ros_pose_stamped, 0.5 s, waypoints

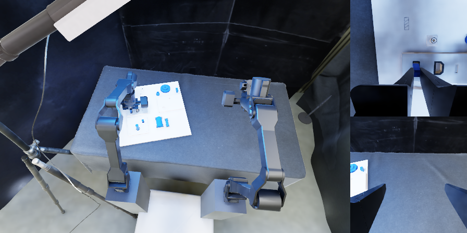R 357 -246 286, 77 2 -64, 1 -100 -2, 86. L 401 290 44, 12 16 -98, 25 -96 -12, 7. Camera -168 7 952, 51 3 -86, 8 -100 2
right_pose: {position: {x: 0.3573, y: -0.2461, z: 0.2855}, orientation: {x: -0.906, y: 0.001, z: -0.423, w: 0.010}}
right_gripper: {position: 0.0860}
left_pose: {position: {x: 0.4006, y: 0.2900, z: 0.0439}, orientation: {x: -0.988, y: -0.123, z: -0.067, w: 0.071}}
left_gripper: {position: 0.0070}

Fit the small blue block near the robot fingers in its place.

right_pose: {position: {x: 0.3574, y: -0.2461, z: 0.2858}, orientation: {x: -0.906, y: 0.001, z: -0.423, w: 0.010}}
left_pose: {position: {x: 0.3990, y: 0.2923, z: 0.0370}, orientation: {x: -0.985, y: -0.133, z: -0.107, w: 0.019}}
left_gripper: {position: 0.0000}
